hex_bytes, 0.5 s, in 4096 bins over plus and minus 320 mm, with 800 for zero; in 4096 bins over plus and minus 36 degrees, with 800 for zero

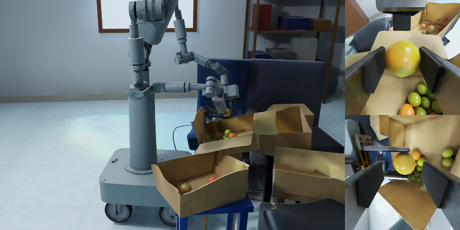R 291 646 1881, 33 69 65, 3 68 -73, 58. L 308 684 1917, -3 55 -83, -94 27 21, 48. Base. Head -24 71. Camera 1027, 0 34 94, 100 0 0

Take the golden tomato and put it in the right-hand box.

80081B9498037FC7FE5CD7FF7FE8008008008007C0800800800800800
